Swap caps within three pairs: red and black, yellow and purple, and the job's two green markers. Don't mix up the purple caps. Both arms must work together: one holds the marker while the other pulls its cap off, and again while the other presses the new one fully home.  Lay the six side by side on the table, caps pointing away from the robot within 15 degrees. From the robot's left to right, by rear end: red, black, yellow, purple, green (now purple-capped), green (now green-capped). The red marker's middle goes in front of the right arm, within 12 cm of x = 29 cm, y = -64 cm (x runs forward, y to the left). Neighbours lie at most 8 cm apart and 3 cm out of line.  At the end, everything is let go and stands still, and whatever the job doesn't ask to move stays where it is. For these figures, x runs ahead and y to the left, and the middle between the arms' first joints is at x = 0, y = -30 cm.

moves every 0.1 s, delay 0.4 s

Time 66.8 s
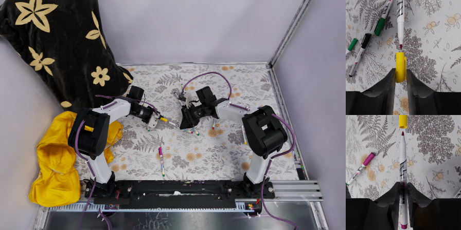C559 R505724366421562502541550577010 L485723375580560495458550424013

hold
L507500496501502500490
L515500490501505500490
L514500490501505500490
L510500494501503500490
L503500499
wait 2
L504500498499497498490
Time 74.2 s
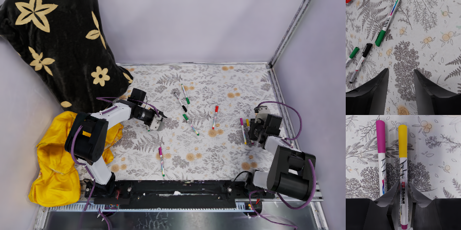C559 R594737364497573568600503501010 L488720370582557494460550423034

R506504499500502498492
R504504499
R503502499
R502501500
R502500500
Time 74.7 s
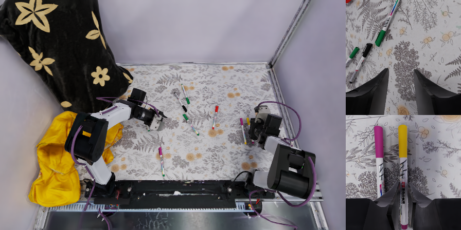C559 R595737366499571570600501501010 L488720370582557494460550423034

hold
hold
hold
R499500500500500500520
R500500499500500500520
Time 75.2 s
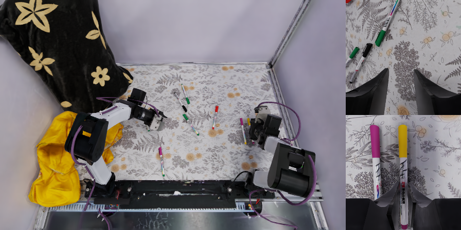C559 R596737366500571570600499500010 L488720370582557494460550423034

R500500499500500500518
hold
hold
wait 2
R500485500
R500470500
